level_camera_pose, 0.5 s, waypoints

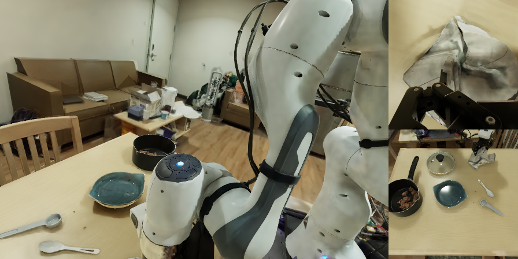R 12 519 256, 0 100 0, -7 0 -100, 80. Camera 572, 8 40 91, 98 -20 0
R503630314500600500493500400080

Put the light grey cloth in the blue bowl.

R503629314500600500493500400020
